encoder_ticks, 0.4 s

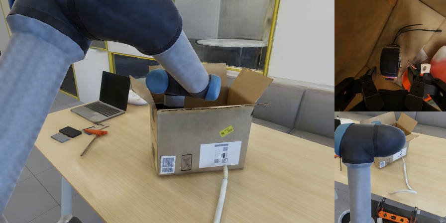R joints -163 -49 82 -111 -94 -66, 585 307 83, -19 -12 -98, 98 -13 -17, 57. Camera 42 -190 538, 66 64 -39, 69 -72 0
197,1486,2986,787,983,1302,57

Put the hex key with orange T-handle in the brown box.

194,1397,2891,966,983,1301,57
